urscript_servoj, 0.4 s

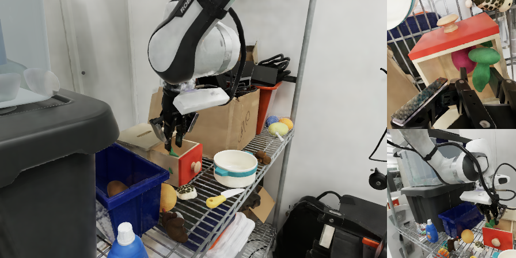R joints -2 50 -7 -86 3 146 3, 748 -106 111, 17 -7 -98, 21 98 -4, 33. Camera 351 325 377, 57 -74 -35, -79 -61 2
servoj([-0.0317, 0.8717, -0.1201, -1.5003, 0.0593, 2.5415, 0.0575])
rq_move(160)

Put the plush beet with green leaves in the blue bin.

servoj([-0.0389, 0.9041, -0.1150, -1.4836, 0.0682, 2.5886, 0.0589])
rq_move(255)
